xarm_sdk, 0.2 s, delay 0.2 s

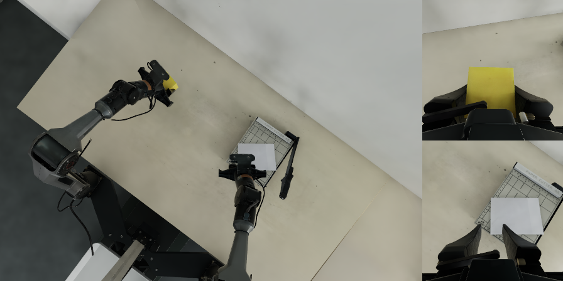R 393 -129 56, 31 22 -92, 58 -82 0, 42. L 470 265 73, 48 -13 -87, -25 -97 0, 57. Camera 366 -17 1040, 4 3 -100, 59 -81 0
right.set_servo_cartesian([393.5, -129.1, 56.1, 180.0, -22.5, 35.1])
right.set_gripper_position(355)
left.set_servo_cartesian([470.0, 265.1, 73.3, 179.7, -30.0, -14.2])
left.set_gripper_position(486)

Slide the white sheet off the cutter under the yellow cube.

right.set_servo_cartesian([399.8, -124.4, 28.3, 179.9, -22.4, 35.2])
right.set_gripper_position(348)
left.set_servo_cartesian([470.0, 265.2, 73.3, 179.7, -30.0, -14.2])
left.set_gripper_position(389)
